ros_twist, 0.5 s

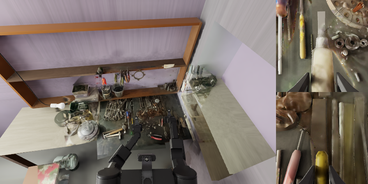R 634 -285 57, 60 0 -80, 2 -100 1, 18. L 541 48 75, 62 1 -78, 2 -100 0, 34. Camera -122 54 1273, 69 -2 -72, -2 -100 1

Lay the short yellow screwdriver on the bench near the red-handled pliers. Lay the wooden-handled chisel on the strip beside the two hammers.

right_twist: {linear: {x: -0.103, y: 0.074, z: 0.004}, angular: {x: 0.00, y: 0.01, z: 0.01}}
right_gripper: {position: 0.000}
left_twist: {linear: {x: -0.078, y: 0.120, z: 0.009}, angular: {x: 0.02, y: 0.00, z: -0.37}}
left_gripper: {position: 0.000}
